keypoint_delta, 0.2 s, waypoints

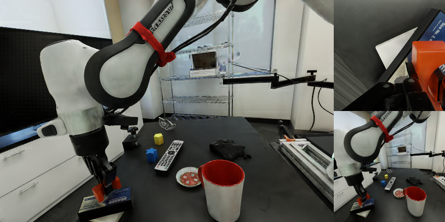R -194 287 338, 2 100 2, 75 -1 -66, 17. Camera 357, -4 29 96, 99 12 0

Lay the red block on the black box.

R497513497507500485482500507
